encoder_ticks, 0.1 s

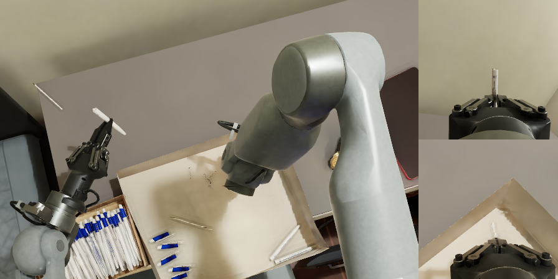R joints 36 81 -137 100 -152 29 12, 405 -222 9, 25 -19 -95, -61 -80 0, 3. L joints 67 -70 -22 -95 -40 12 28, 519 73 221, 76 -65 -5, -54 -67 50, 9. Camera 152 -24 1248, 25 -8 -96, -32 -95 0
2460,2972,490,3190,319,2376,2180,3,2815,1254,1802,965,1594,2190,2370,9

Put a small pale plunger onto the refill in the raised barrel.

2461,2976,486,3190,323,2373,2177,0,2815,1254,1802,965,1594,2190,2370,0
